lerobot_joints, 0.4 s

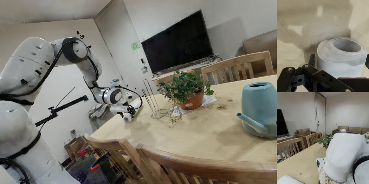R joints 17 48 20 -110 5 167 -10, 510 421 33, 3 32 -95, -55 80 25, 84. Camera 159 -549 426, 47 85 -22, 75 -52 -40
{"j1.pos": 17.3, "j2.pos": 47.8, "j3.pos": 19.8, "j4.pos": -109.9, "j5.pos": 5.2, "j6.pos": 167.3, "j7.pos": -9.7, "grip.pos": 100}

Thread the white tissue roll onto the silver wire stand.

{"j1.pos": 17.6, "j2.pos": 49.0, "j3.pos": 19.6, "j4.pos": -108.7, "j5.pos": 5.5, "j6.pos": 167.5, "j7.pos": -9.2, "grip.pos": 100}
